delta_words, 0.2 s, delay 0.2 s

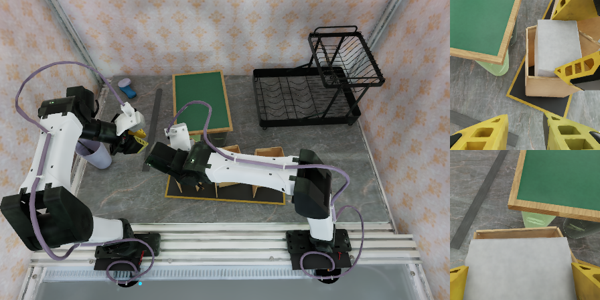R -130 668 377, -20 67 72, 96 -2 29, 78. L -244 625 390, 67 71 22, 33 -2 -94, 30. Camera 854, 0 87 49, 100 0 0

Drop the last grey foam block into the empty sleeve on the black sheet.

R up 3 tipaway 0 close 3 L right 0 open 1
